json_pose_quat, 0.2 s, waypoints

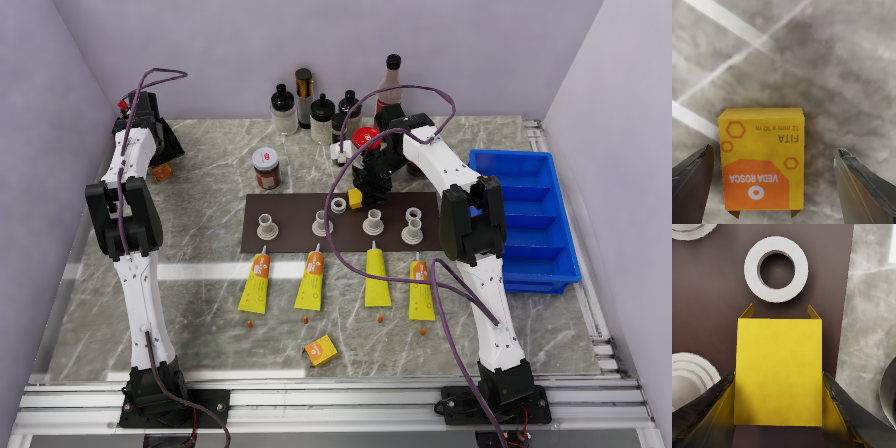R 468 -68 48, -4 63 -77, 100 7 0, 42. L 585 437 25, 48 31 -82, 55 -84 1, 70. Camera -181 1 957, 53 -1 -85, -1 -100 0
{"right": {"position": [0.468, -0.068, 0.048], "rotation": [0.245, -0.641, -0.690, -0.230], "gripper": 0.042}, "left": {"position": [0.585, 0.437, 0.025], "rotation": [0.083, -0.915, -0.273, -0.287], "gripper": 0.070}}

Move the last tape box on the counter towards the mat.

{"right": {"position": [0.467, -0.065, 0.045], "rotation": [0.254, -0.641, -0.687, -0.230], "gripper": 0.000}, "left": {"position": [0.582, 0.440, 0.025], "rotation": [0.085, -0.913, -0.275, -0.290], "gripper": 0.068}}
